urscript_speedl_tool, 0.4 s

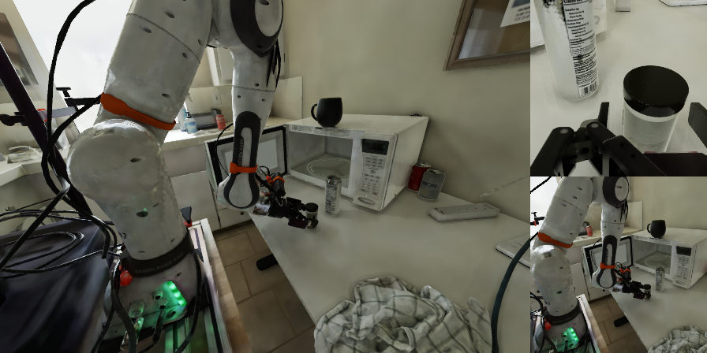R 139 419 544, 94 34 -2, -2 0 -100, 76. Camera 468, -4 42 91, 100 9 0

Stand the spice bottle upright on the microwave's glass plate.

speedl(in_tool([0.000, 0.000, 0.000, 0.00, 0.00, 0.01]), a=5)
rq_move(212)
